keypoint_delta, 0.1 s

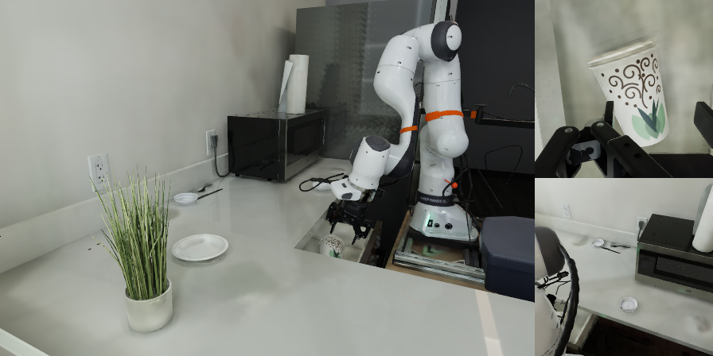R 246 479 983, -18 95 26, 83 29 -48, 73. Camera 447, 0 27 96, 100 0 0

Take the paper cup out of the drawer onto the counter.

R499506501478496474487498520
